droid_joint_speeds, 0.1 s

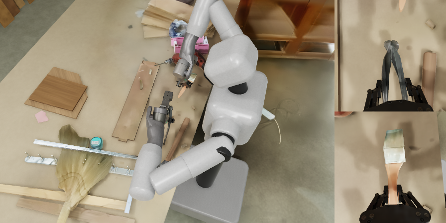R joints 124 29 -146 -126 -93 -63 -7, 264 -250 62, -3 -37 -93, -99 10 -1, 18. L joints -79 46 97 -124 -70 52 -7, 286 2 68, 5 -50 -87, -99 -11 1, 49. Camera 46 644 1210, 19 -51 -84, -94 -34 0

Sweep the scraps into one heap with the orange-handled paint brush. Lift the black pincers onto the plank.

[0.17, 0.34, -0.01, -0.04, 0.37, -0.03, 0.47, 1.00, -0.12, -0.27, 0.02, 0.49, 0.13, -0.08, -0.38, 0.92]
